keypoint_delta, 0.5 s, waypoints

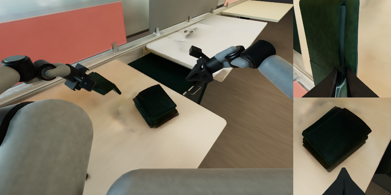R 175 350 468, -69 71 16, 23 0 97, 0. L -258 373 468, 34 84 42, -52 54 -66, 12. Base. Camera 547, -2 70 71, 100 2 0

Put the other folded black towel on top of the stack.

R500500500500501500500501500 L683503520527494486521507464 B500500500
